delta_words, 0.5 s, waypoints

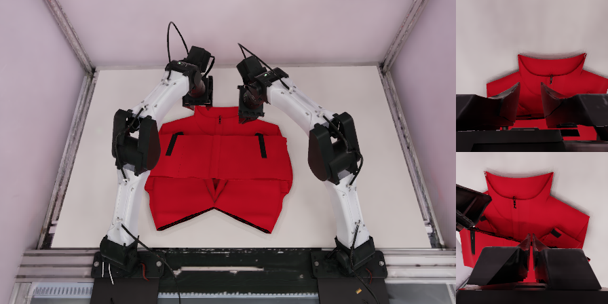R 25 853 607, -26 89 36, 96 26 4, 0. L -118 873 677, 4 89 45, 100 -2 -5, 42. Camera 954, -2 87 49, 100 3 0

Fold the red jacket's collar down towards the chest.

R left 3 down 17 tipnear 3 ccw 1 tipleft 2 L right 9 down 3 away 10 tipaway 2 ccw 1 tipleft 1 close 1
